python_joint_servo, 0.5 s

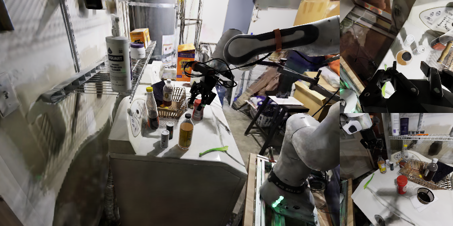R joints 8 -32 -20 -145 14 126 112, 441 -29 234, 26 34 -90, 79 -62 0, 61. Camera 267 662 621, 33 -78 -53, -90 -42 6
arm.servo_j([0.145, -0.560, -0.350, -2.524, 0.246, 2.197, 1.952])
arm.gripper.move(0.061)

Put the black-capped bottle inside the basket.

arm.servo_j([0.176, -0.496, -0.355, -2.552, 0.274, 2.285, 1.931])
